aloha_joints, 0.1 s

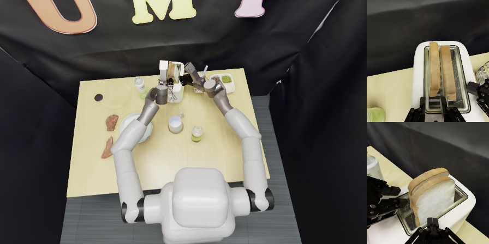R joints 71 12 -73 -39 55 17 21, 724 12 173, 62 63 -46, 72 -70 1, 0. L joints -68 17 62 -64 -85 43 39, 709 89 185, 75 -14 -64, -18 -98 0, 25. Camera 29 38 1234, 35 -2 -94, -8 -100 -1
[-1.192, 0.302, 1.080, -1.110, -1.486, 0.755, 0.685, 0.35, 1.240, 0.206, -1.271, -0.678, 0.964, 0.302, 0.367, 0.00]

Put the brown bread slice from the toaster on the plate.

[-1.209, 0.278, 1.092, -1.056, -1.468, 0.748, 0.651, 0.35, 1.236, 0.204, -1.275, -0.675, 0.965, 0.311, 0.371, 0.00]
